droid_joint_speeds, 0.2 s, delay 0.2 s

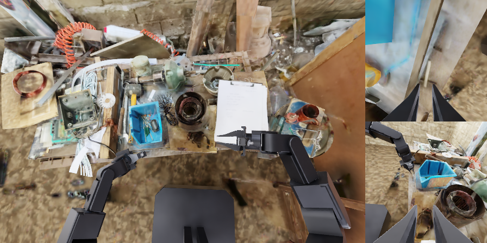R joints -48 28 41 -78 -49 62 29, 470 -37 266, 7 92 -38, 98 0 18, 22. L joints 15 -43 -23 79 6 -47 -45, 408 371 -8, 34 0 -94, -86 -40 -32, 18. Camera 374 99 885, 25 1 -97, 4 -100 0

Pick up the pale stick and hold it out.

[0.00, 0.00, 0.00, 0.00, 0.00, 0.00, 0.00, 0.77, 0.05, 0.05, -0.04, -0.09, -0.07, 0.01, 0.00, 0.82]
